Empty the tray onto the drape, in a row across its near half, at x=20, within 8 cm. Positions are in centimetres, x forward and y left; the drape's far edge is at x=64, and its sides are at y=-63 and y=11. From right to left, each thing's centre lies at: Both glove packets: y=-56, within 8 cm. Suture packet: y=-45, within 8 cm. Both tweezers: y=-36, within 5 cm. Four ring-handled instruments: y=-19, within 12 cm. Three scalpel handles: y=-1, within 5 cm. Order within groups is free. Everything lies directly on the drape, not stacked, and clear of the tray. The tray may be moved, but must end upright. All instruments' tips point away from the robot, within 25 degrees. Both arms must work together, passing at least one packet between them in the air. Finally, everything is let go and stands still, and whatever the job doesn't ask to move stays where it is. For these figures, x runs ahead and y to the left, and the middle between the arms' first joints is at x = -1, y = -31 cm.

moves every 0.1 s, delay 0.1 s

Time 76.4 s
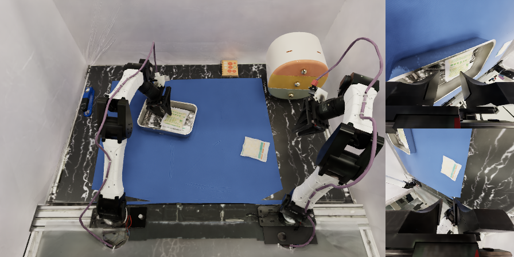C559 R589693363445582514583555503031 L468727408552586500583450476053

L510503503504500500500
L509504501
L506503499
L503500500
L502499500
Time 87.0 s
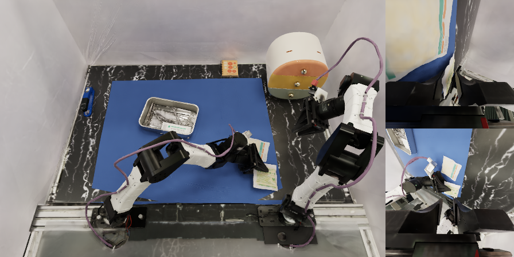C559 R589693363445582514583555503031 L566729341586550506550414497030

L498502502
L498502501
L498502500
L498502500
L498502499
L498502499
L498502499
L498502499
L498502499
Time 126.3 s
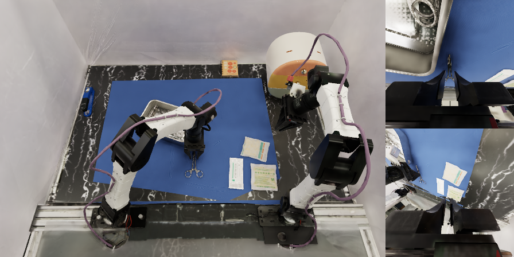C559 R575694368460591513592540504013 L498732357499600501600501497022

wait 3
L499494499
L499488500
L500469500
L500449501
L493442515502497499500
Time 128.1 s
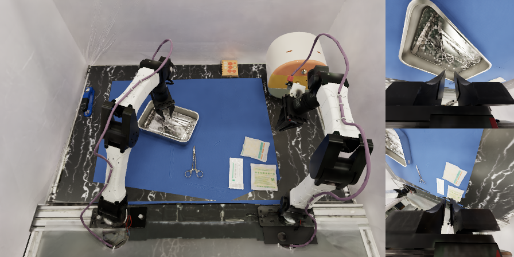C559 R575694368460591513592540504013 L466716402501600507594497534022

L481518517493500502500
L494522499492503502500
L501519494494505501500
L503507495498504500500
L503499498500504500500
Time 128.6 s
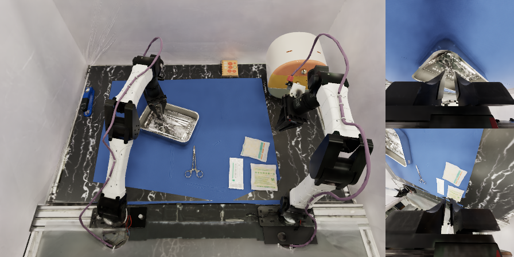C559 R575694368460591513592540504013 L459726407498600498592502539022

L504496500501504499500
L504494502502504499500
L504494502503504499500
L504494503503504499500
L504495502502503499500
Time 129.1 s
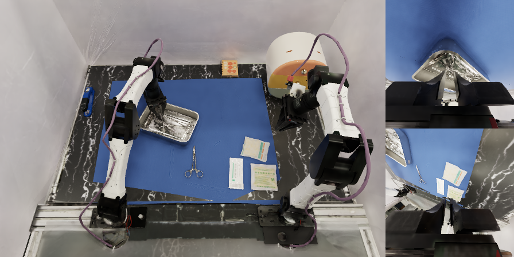C559 R575694368460591513592540504013 L460726406498600498593502537022

L503494502502502499500
L502494502
L501495502
L501495502
L501495502
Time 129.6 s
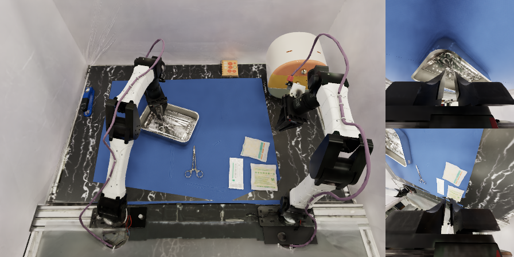C559 R575694368460591513592540504013 L460726406498600498594502535022

L501495502
L500495501
L500495501
L500495501
L500496501
L500497501
hold
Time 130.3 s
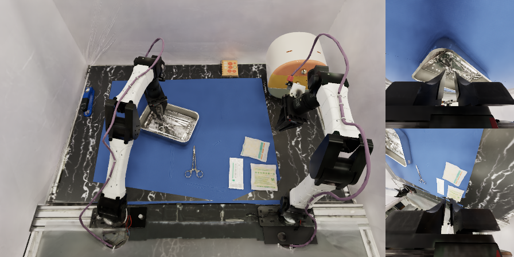C559 R575694368460591513592540504013 L460725407499600500594501535022

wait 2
L500503503
L500507505
L500514505
L500523503
L500528501
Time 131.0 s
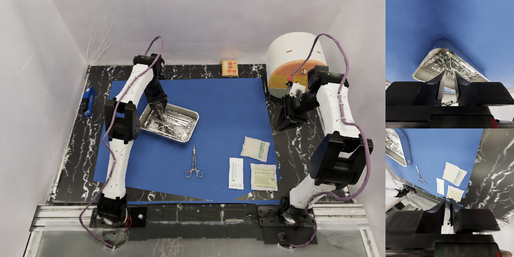C559 R575694368460591513592540504013 L461723409500600503594499535022

L499531498496500501500
L498531496495500501500
L498528495495500501500
L498524496496500501500
L498522495495500501500
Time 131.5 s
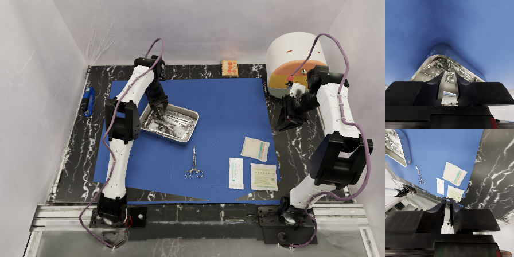C559 R575694368460591513592540504013 L461727410500600504594499535022

L498520495495500501500
L498519495495500501500
L498519494495500501500
L498518494495500501500
L498517495496500501500
L499513496497500501500
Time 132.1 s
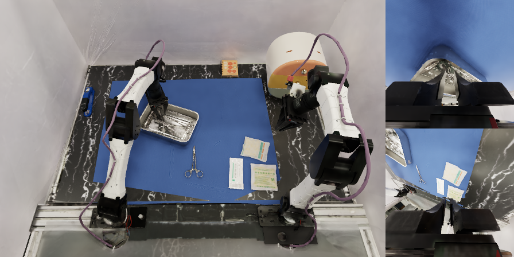C559 R575694368460591513592540504013 L461730409499600501594500535022

L500507498
hold
hold
L500498501
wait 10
L500499501500500500478
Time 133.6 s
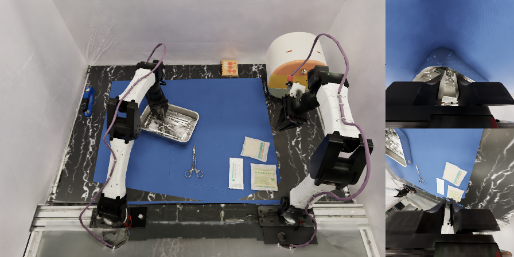C559 R575694368460591513592540504013 L461732408499600500594501535022

L500499501500500500478
L500498500500500500487
L500498500500500500494
L500499500500500500494
L500498500500500500494
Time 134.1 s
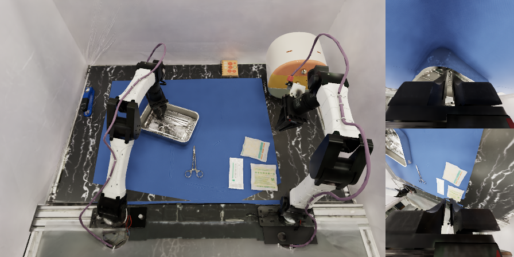C559 R575694368460591513592540504013 L461732408499600500594501535007

hold
hold
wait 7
L500499500
L500497500
L500489499
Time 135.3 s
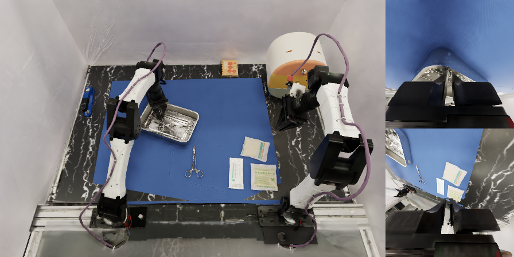C559 R575694368460591513592540504013 L461731409499600501594500535007

L499482497
L499475496501500500494
L499472495503500499494
L499471493504500499494
L499461494507500498494
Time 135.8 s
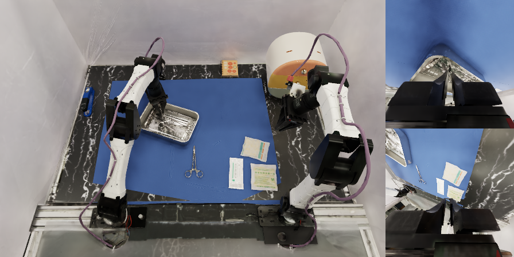C559 R575694368460591513592540504013 L461725410500600504594499535007

L499460495507500498494
L499465495505500498494
L499478495
L499489495
L500491496
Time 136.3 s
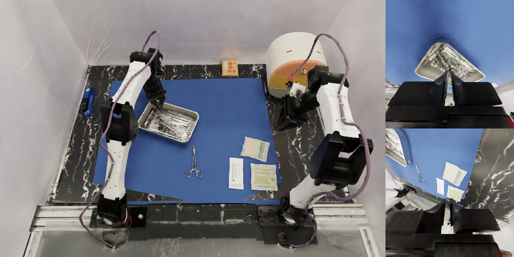C559 R575694368460591513592540504013 L461716409501600510594495535007

L501493497
L501493498
L501493498
L500493498
L501493499
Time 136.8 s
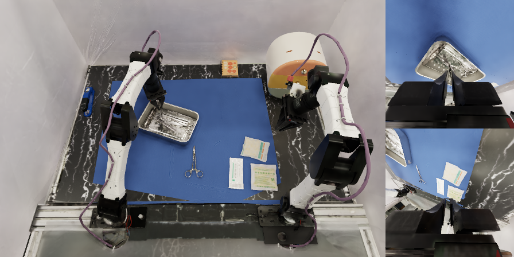C559 R575694368460591513592540504013 L461716409501600509594496535007

L501494499
L501494499
L500495500
L500498500
hold
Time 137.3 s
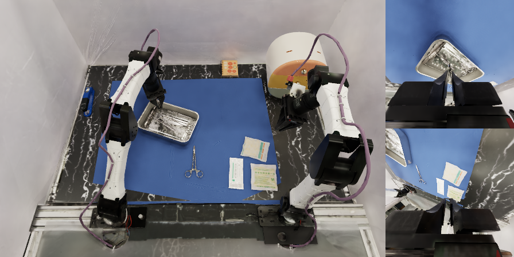C559 R575694368460591513592540504013 L461713409502599511594494535007

L500503499
L500503500
L499503499
L499503499
L500503499
L500503498
L500503498
L499503499
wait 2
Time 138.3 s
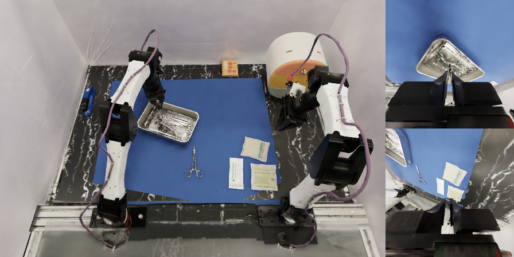C559 R575694368460591513592540504013 L461714408502600510594495535007

hold
L497495481501504500494
L494490462502507500494
L490489441501511501494
L490481441505514500494
L491485443506516499494
L491496439503517500494
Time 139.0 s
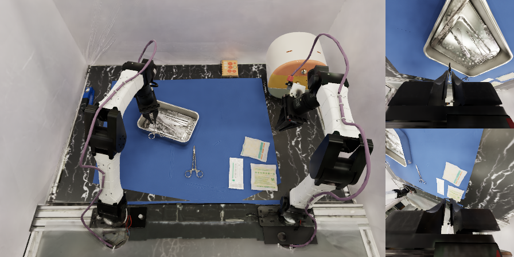C559 R575694368460591513592540504013 L455710384501600504597498525007

L491504436500518501494
L491506435499518501494
L492516442499516501494
L492527448500514501494
L494544466500511501494
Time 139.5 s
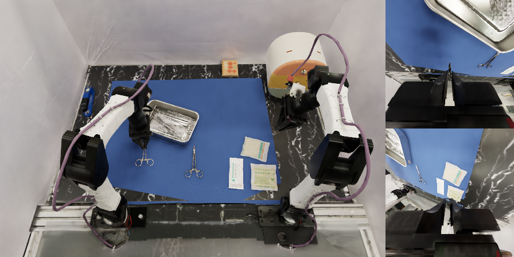C559 R575694368460591513592540504013 L449712355500600500600500505007

L497555480501508501494
L501549499503505500494
L503539509505503500494
L504526515505502499494
L503521513504501500494
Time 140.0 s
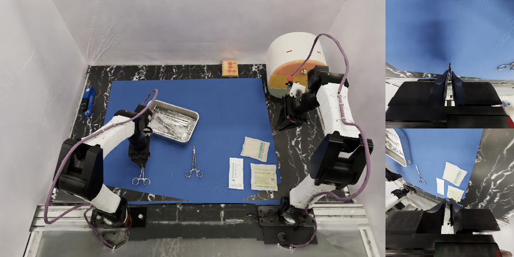C559 R575694368460591513592540504013 L448727348500600499600500499007

L502518508
L501516505
L501513504499500501514
L500511503499500501512
L500509502499500501510
